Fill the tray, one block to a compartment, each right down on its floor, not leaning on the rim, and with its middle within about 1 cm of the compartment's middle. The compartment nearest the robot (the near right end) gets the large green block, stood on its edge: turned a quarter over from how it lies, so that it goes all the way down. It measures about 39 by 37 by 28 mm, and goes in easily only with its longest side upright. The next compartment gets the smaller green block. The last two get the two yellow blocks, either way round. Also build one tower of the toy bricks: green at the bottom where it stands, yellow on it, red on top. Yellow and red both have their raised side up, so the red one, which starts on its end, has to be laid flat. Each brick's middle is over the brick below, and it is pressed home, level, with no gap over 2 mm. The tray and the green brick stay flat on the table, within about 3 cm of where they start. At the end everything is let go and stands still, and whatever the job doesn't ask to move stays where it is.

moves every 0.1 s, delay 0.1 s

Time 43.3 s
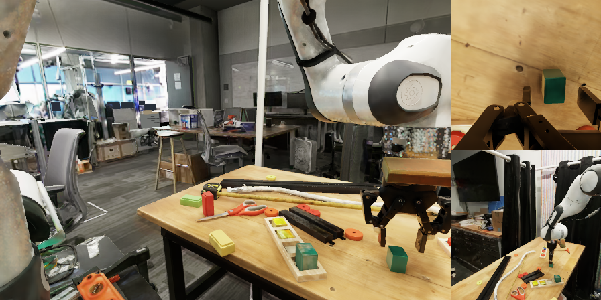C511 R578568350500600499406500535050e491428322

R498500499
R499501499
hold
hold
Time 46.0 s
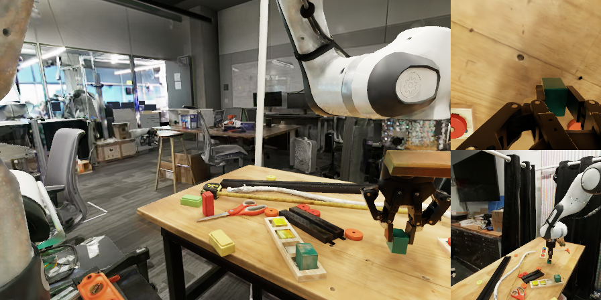C511 R577562353501600500403501526024e488426321

R391459520498477501490
R385488517498477502490
R389508513498478501490
R417528505499483499490
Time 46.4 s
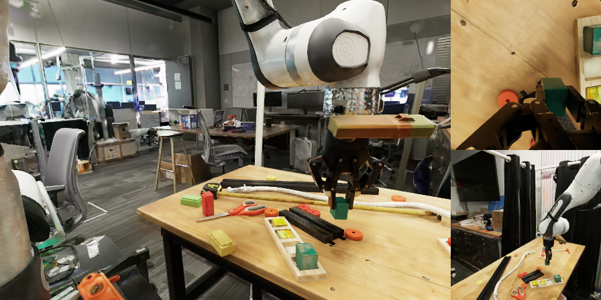C511 R551553363499600500400499504024e473415318

R443541498499487498490
R469536492499492498490
R486529491498495499490
R495515493499497499490
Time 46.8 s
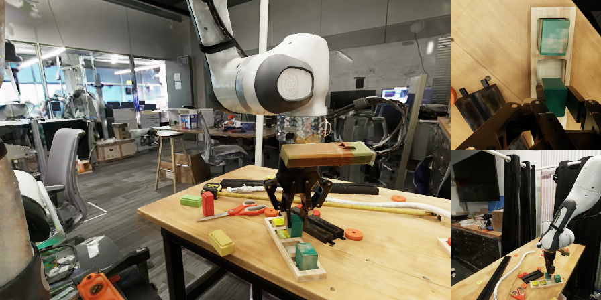C511 R534565365499600500400499491024e470415319

R498505496
R499498496
R499494496
R499493496
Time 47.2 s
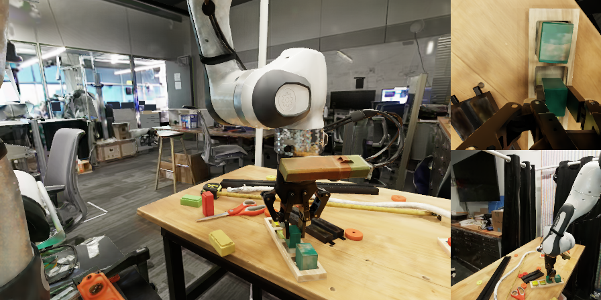C511 R534569365499600500401499490024e473416321

R498493496
R498494496
R498494496
R497494497
R496496497
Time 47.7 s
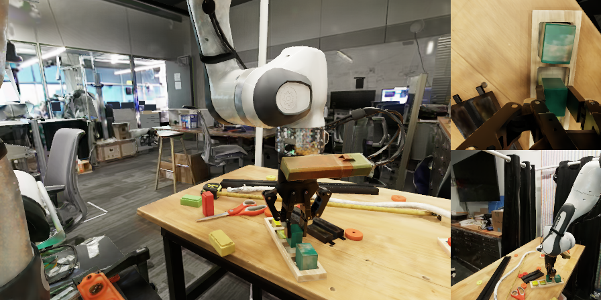C511 R535568364500600500401500489024e472416321

R495497498
R496499499
R497500500
hold
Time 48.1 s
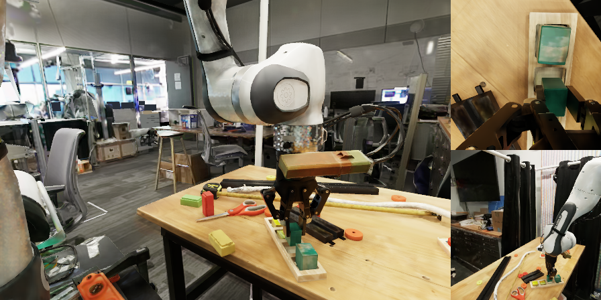C511 R534567364501600500401501488024e471415320

hold
hold
hold
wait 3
R502505499
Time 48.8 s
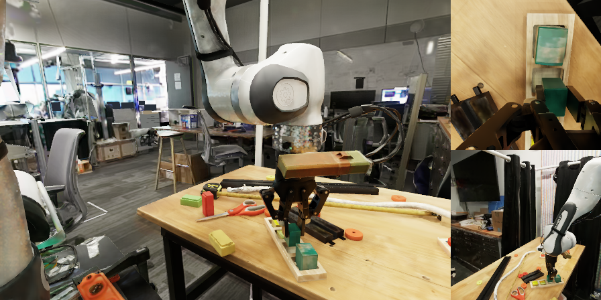C511 R533567364500600499401500489024e471415320

R503510497
R503513497
R503517497
R503516499
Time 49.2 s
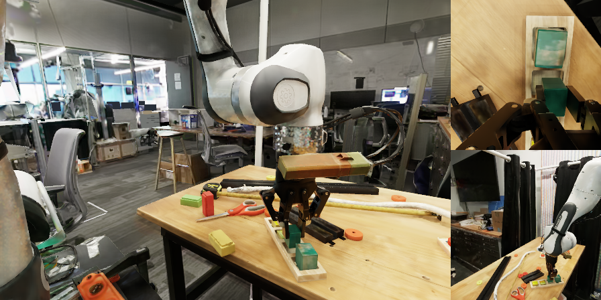C511 R533568363500600499401500489024e471415320

R505513501
R506510502
R506507502
R507506502
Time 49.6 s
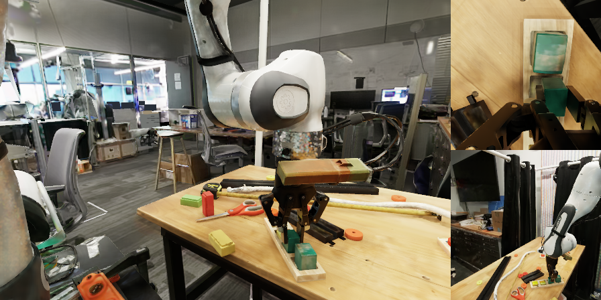C511 R532570362499600498401499489024e473416321

R507506502
R506506502
R504505501
R503503500
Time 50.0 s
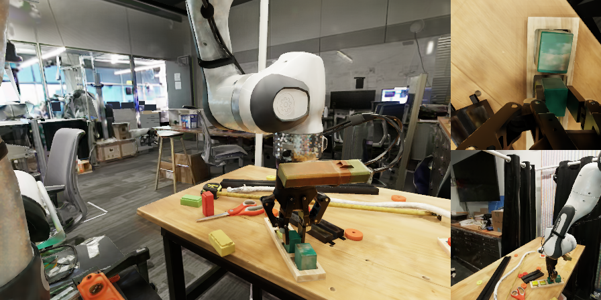C511 R533571363500600499401500489024e474417322

R502501500
hold
hold
hold
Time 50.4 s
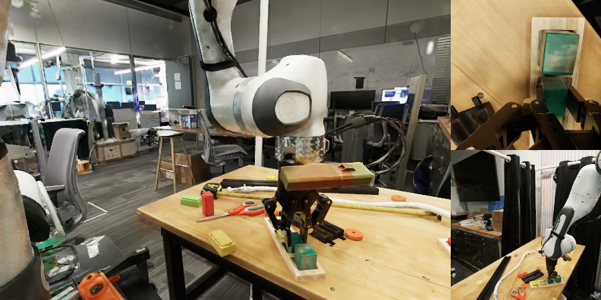C511 R534572363500600499401500490024e475417322

hold
R498499500
R498499500
hold
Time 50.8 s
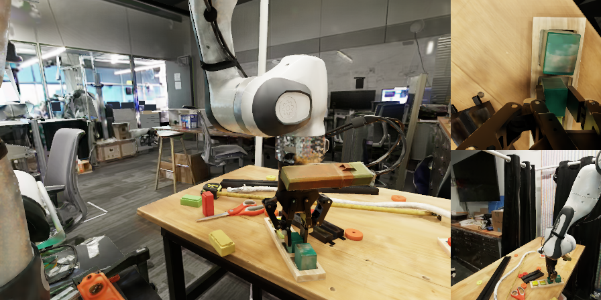C511 R534572363500600499401500489024e475417322

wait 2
R499502499
R499504499
R499504499
R499504500
R499504500500501500514
R499504500500501500513
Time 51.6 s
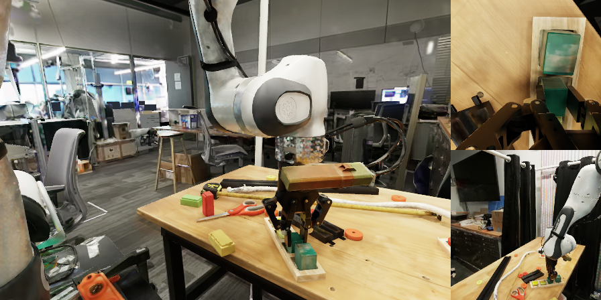C511 R534572363500600499401500489024e475418322

R499504500500501500513
R499504500500501500507
R499497500
R499489500
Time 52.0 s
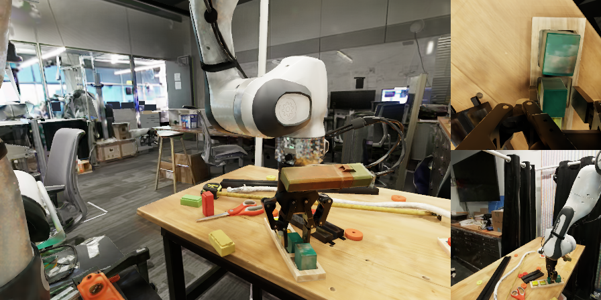C511 R534572363500600499401500489037e475418322

R493470502502498501520
R486452504504495502520
R461446508507489504518
R438445510511483505510
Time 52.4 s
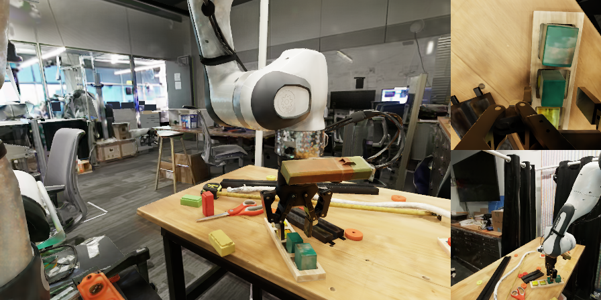C511 R533567365500600502401500486052e471415320

R418461511513479505500
R408477510514478505500
R413498507513480504500
R423514507512482503500
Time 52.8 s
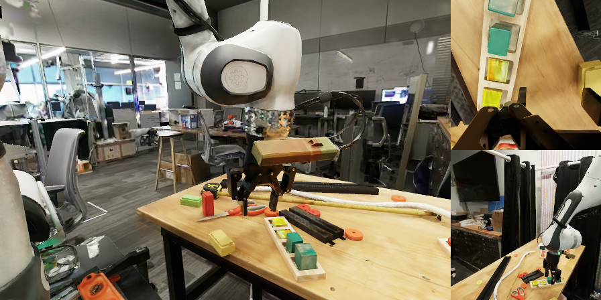C511 R513558370492599515405497468057e457409314

R450524504508487500500
R472530502504492499500
R489527502502496499500
R496525503
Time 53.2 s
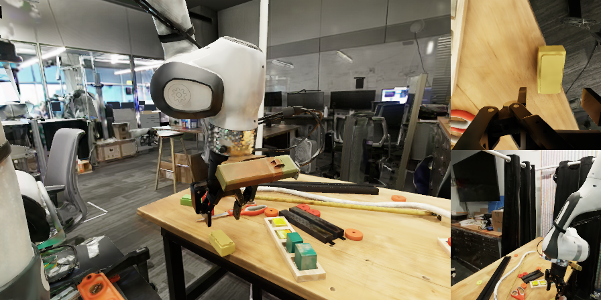C511 R497564371489597522410500457057e454409316

R500517505
R501509508
R501503510
R501500510
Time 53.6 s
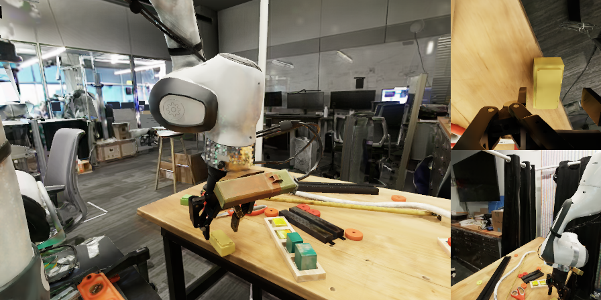C511 R496570370489597521410499456057e459411320

R501499509
R500499508
R500499507
R499500505
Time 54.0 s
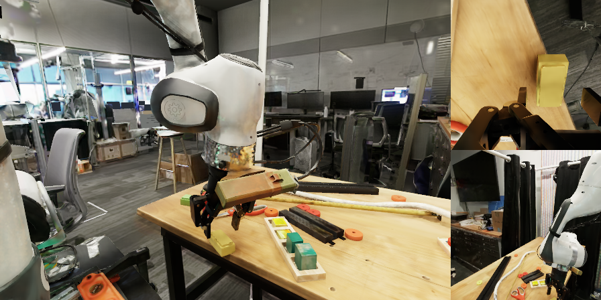C511 R497570371489597522410500455057e459411321

R499500502
hold
hold
hold
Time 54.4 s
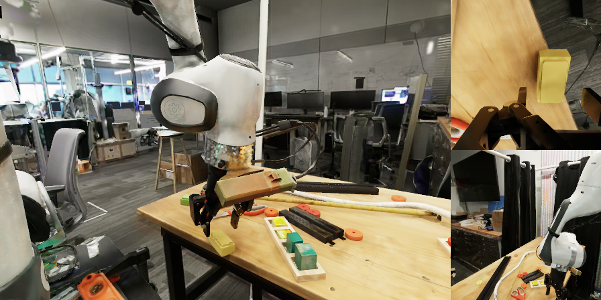C511 R496570372489597522411500455057e459411321

hold
hold
hold
hold
hold
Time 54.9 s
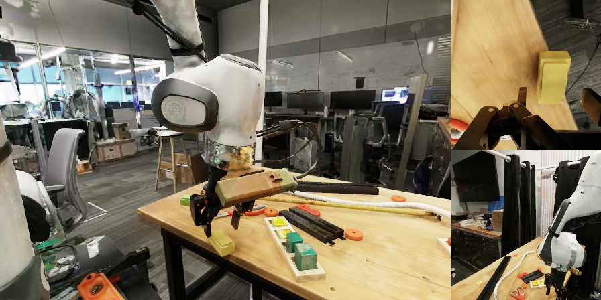C511 R496570372489597522411500455057e459411321

hold
R500507500
R500514499
R500520499
R501524500
R502519501499499500488
